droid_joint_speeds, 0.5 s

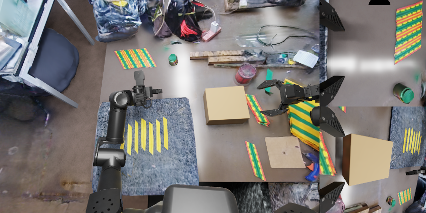R joints -26 -56 14 -80 -8 -4 90, 490 -329 147, 10 63 -77, 98 5 17, 108. L joints -39 22 -12 -78 81 76 59, 594 228 40, 42 2 -91, 7 -100 1, 108. Camera 168 22 990, 33 14 -93, 4 -99 -13

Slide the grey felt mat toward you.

[-0.19, 0.01, 0.21, 0.13, -0.02, -0.06, -0.01, 0.00, -0.10, 0.09, -0.22, 0.11, 0.06, -0.13, -0.09, 0.00]
